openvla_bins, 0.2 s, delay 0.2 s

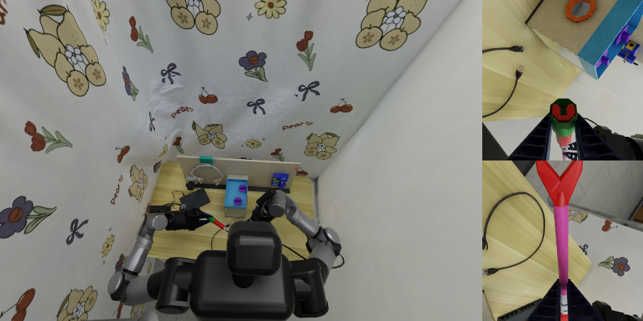R -20 362 1178, -57 69 44, -48 15 -86, 9. L -156 294 1240, 76 7 64, 35 -88 -31, 26. Camera 1413, 2 -52 -85

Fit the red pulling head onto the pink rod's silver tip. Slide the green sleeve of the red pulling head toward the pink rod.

126 127 129 128 128 128 0 130 129 127 128 128 128 0
